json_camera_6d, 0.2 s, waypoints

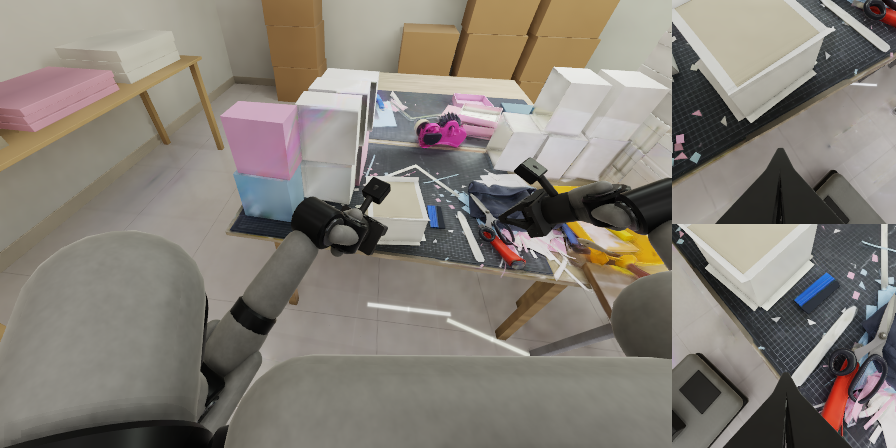R 380 -13 613, -43 16 89, 77 -46 45, 0. L 82 20 626, 47 10 88, 76 46 -46, 0. Base. Camera 604, 0 -70 -72
{"right": {"position": [0.380, -0.013, 0.613], "rotation": [-0.478, -0.875, -0.075, 0.769, -0.458, 0.447], "gripper": 0.000}, "left": {"position": [0.082, 0.020, 0.626], "rotation": [0.449, -0.883, -0.138, 0.761, 0.459, -0.458], "gripper": 0.000}, "base": [0.000, 0.000, 0.000]}

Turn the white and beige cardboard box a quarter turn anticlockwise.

{"right": {"position": [0.380, -0.012, 0.613], "rotation": [-0.476, -0.877, -0.069, 0.775, -0.455, 0.439], "gripper": 0.000}, "left": {"position": [0.082, 0.020, 0.626], "rotation": [0.441, -0.886, -0.142, 0.762, 0.453, -0.463], "gripper": 0.000}, "base": [0.015, -0.013, 0.028]}
